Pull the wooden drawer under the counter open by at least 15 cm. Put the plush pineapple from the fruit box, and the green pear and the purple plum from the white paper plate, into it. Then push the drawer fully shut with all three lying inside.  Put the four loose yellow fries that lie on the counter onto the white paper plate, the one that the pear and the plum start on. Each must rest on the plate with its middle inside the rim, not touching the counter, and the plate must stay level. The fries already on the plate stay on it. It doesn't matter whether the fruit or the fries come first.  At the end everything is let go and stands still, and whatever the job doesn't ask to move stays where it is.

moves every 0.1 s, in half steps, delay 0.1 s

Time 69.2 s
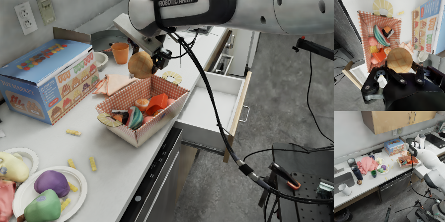C540 R480607430474593525426464557077e573532322

R595492504488488496490
R596498503487486498490
R592502502487486498490e563448526
R591508506487486498490
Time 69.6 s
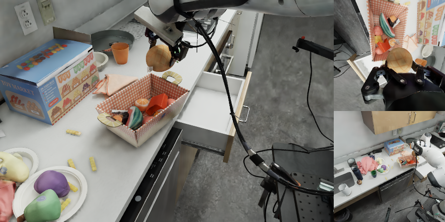C540 R493605436477594524424467556077e578528324

R591512506487486498490
R585514507487486498490
R584520509487486498490
R583526513487484498490
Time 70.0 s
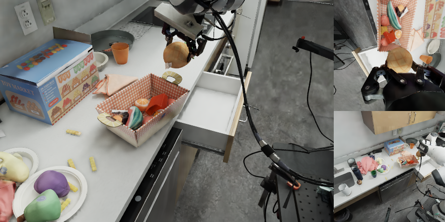C540 R507606441480596521421471555077e582523327

R579530515488486496490
R577538521486486495490
R575546524486486495490
R566548525488486496490
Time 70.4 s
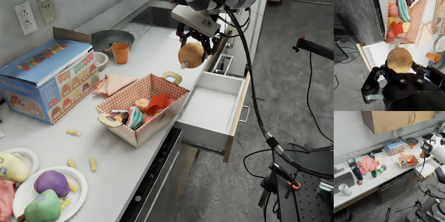C540 R519609446483597517419477553077e584522331

R561558526488486496490
R556564525490486497490
R550566523490486497490e504500554
R548568526491486498490
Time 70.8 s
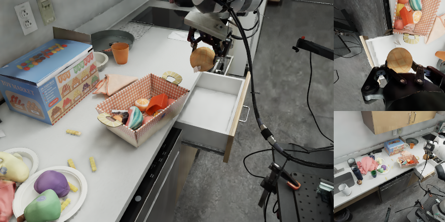C540 R529617453487598513416482551077e584522338

R544570531491488498490
R540566533494488498490
R535568539496488499490
R532572544498488499490
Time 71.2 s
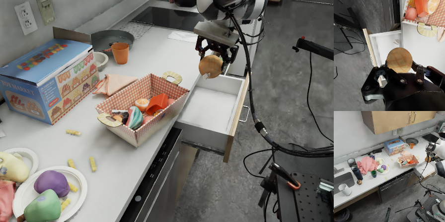C540 R538627457490599507413487549077e582524345

R528574546498490499490
R525580549500490497490
R523582553498490496490
R520582550498490496490
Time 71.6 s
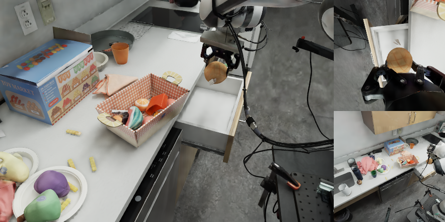C540 R544637463492600505412491546077e578528352

R516584552498490496490
R514586551498490496490
R511584548498490496490
R510586550498490496490
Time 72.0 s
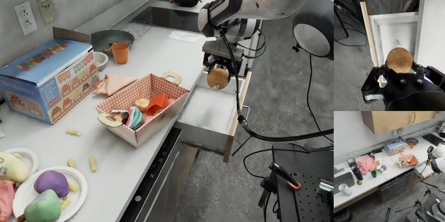C540 R549649470496600503410495544077e573536360

R510588550498490496490
R507586550497490498490e482566564
R506590545497490498490e486566562
R501590541497490500490
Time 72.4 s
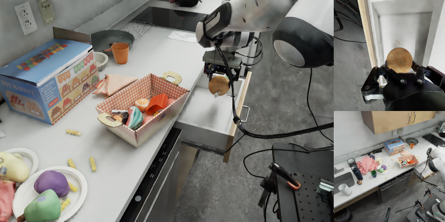C540 R552662476500600501409500541077e569545368

R499584537499492502490
R494562528500492503490
R490554520503494502490
R486546515504494505490
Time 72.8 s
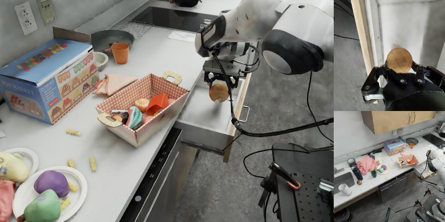C540 R554673480502600498408503539077e568553375

R484544511504496505490
R487540510504496505490
R490534510504496505490
R490528510504496505490
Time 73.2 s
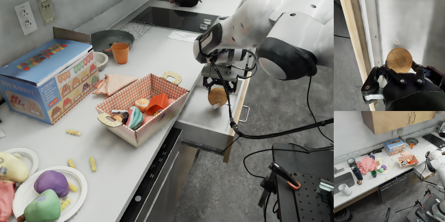C540 R554679480503600498408503539077e567557377

R491524508502496507490
R490522507502496507490
R491522508502496507490
R491520508504496505490
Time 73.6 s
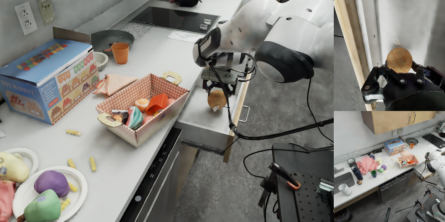C540 R554683480503600498408503539077e566559378

R491516508504496505514
R490510507505496506510
R490506507505496506510
R491504506502496507506
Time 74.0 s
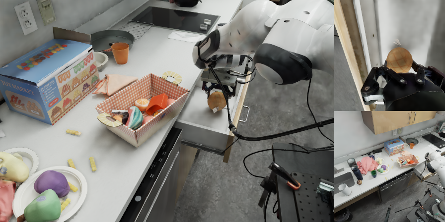C540 R554685481503600498408503539084e566561379

R491502506502496507500
R492502504502496507500
R492502504502498504500
R496502502
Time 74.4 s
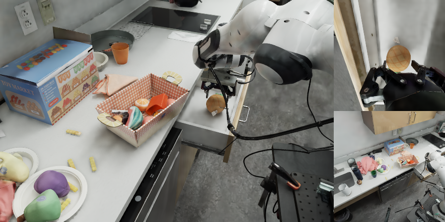C540 R553685481501600499408501538087e566561379

hold
hold
hold
hold
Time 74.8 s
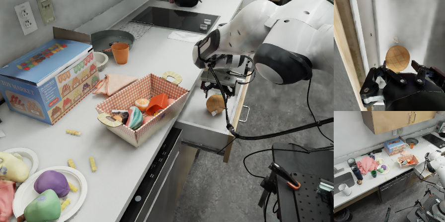C540 R552685481500600500407500538087e566560379

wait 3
R501458498
R500414497
R497384478502488501500
R495366451499478502500
R492372411497464500500
R494386382496454499500
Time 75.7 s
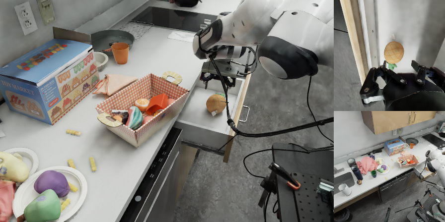C540 R551672484499600504405498532087e567554375

R498402368494448498500
R500412364496446499500
R503422374497446500500e573382420
R504430382499446502500e580390431
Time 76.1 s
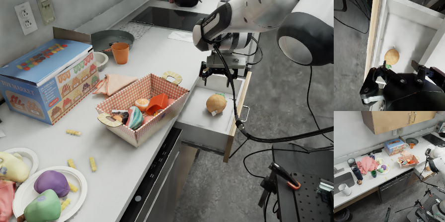C540 R547658471499600504400499506087e571540364

R499436386499444502500
R496438386499444502500
R489442386499446502494
R484446385499446502494
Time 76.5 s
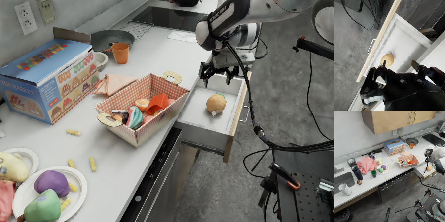C540 R544649459499600505402500479086e579529355

R491460406498460503495
R489464406498462503500
R487466408499460502500
R490470417499464502500
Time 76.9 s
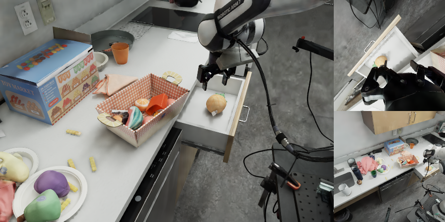C540 R540643447497600506409500458081e588521349

R482470411499462502500
R479472406499462502500
R481474410499464502500e596462503
R474476405498464503500e598464509
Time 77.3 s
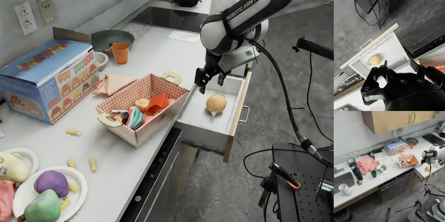C540 R535638437497600507419502441081e596516347

R473476404499464504500
R470476404498466506500
R463476399498466506500
R462478398498466503500
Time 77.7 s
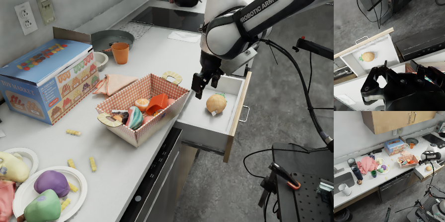C540 R528634426495600507433502426081e605513347

R464482405499468502500
R465486408500466500500
R463488409500464500500
R470492420498466499500
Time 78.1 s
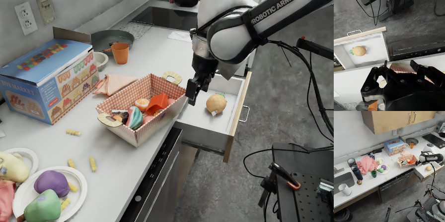C540 R520630414492599507447501415081e611511347

R469494421500464497500
R465494423500464497500
R464494425500464497500
R456492426502464497500
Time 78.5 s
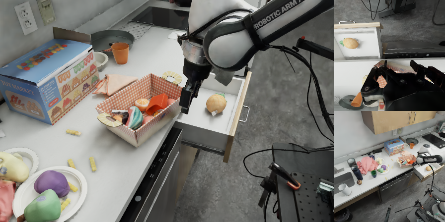C540 R512629403490599506463501407081e611511346

R450492427502464497500
R448494430501464496500
R444498432501466496500
R441504435502468494500
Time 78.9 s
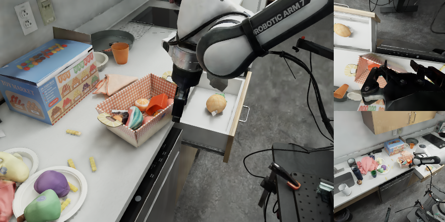C540 R503627392487599505480502402081e609511344

R442508438503468492500
R440510437503470492500
R439510438503470492500
R439508441503472492500
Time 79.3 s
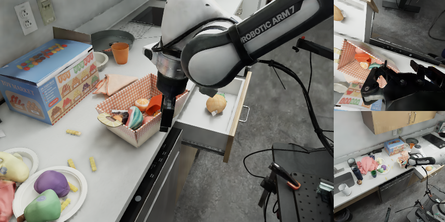C540 R493626382485599504497503400081e603513340

R436508442503472490500
R434508442503472490500
R434510442503472492500
R432512444503474492500
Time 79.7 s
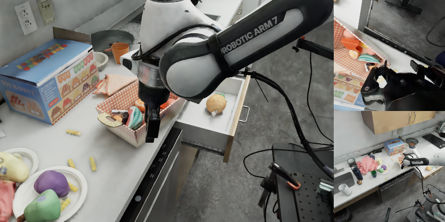C540 R482626372485599503511505401081e596515335

R431512445503474492500
R433512446503474492500
R429510448503474492500
R429512448503476492500
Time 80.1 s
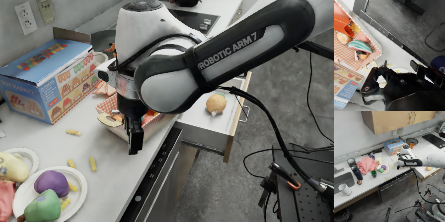C540 R471626362484599502525506403081e589519330

R429512451503476492500
R426512452503476492500
R425514450503476492500
R425514453502478494500
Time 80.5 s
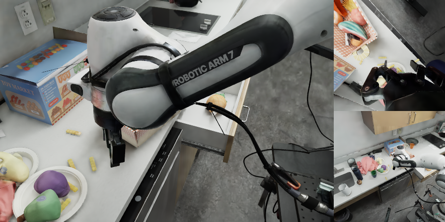C540 R460627354484599502537508407081e581525326

R423514452502478494500e435558493
R422514451502478494500
R423512452502478494500
R422512454503478492500
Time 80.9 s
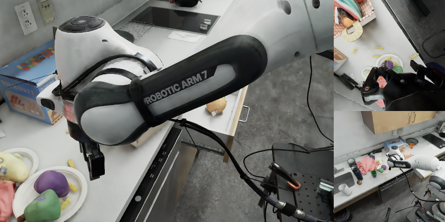C540 R449628345484599501547509412081e573531325

R421512452503478492500
R422514454502480494500
R440514467502484494500
R451514472502488494500
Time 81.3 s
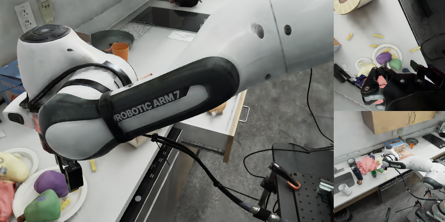C540 R438628338484599500556509418081e565540324

R458510476502488494500
R463506477502490494500
R467506477501490496500
R472506481501492496500
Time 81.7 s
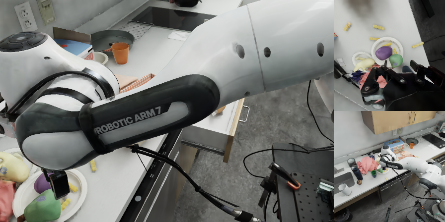C540 R431629334484599500561510421081e560547324

R478508483501494496500
R484506485501494496500
R485506486502494494500
R486506485502494494500
